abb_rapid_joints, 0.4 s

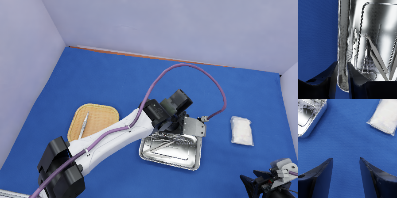R joints -30 48 33 -35 -46 -39, 237 -316 142, 74 40 -54, 47 -88 0, 44. L joints -43 126 109 -47 10 47, 372 -51 93, 19 -42 -89, -98 -1 -21, 15. Camera 143 -1 749, 45 7 -89, 17 -99 0
T_ROB_R: MoveAbsJ [-29.8,47.6,33.5,-34.7,-45.9,-39.3], vmax, fine, tool0;
T_ROB_R: g_MoveTo 43.9;
T_ROB_L: MoveAbsJ [-43.5,126.3,109.2,-46.8,9.7,46.6], vmax, fine, tool0;
T_ROB_L: g_MoveTo 15.5;

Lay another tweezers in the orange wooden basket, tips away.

T_ROB_R: g_MoveTo 42.8;
T_ROB_L: MoveAbsJ [-44.5,129.3,109.9,-45.8,10.5,48.5], vmax, fine, tool0;
T_ROB_L: g_MoveTo 15.2;
